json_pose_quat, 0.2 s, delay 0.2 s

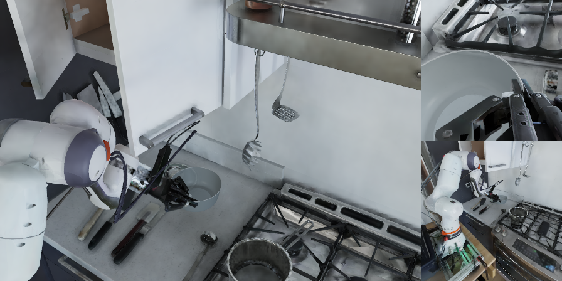R 628 111 124, 51 -71 -49, -85 -47 -21, 7. Camera -26 -519 1048, 61 52 -60, 65 -76 0
{"arm": {"position": [0.628, 0.111, 0.124], "rotation": [0.174, 0.715, -0.482, 0.475], "gripper": 0.007}}

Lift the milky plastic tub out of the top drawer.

{"arm": {"position": [0.586, 0.143, 0.223], "rotation": [0.113, 0.768, -0.396, 0.491], "gripper": 0.000}}
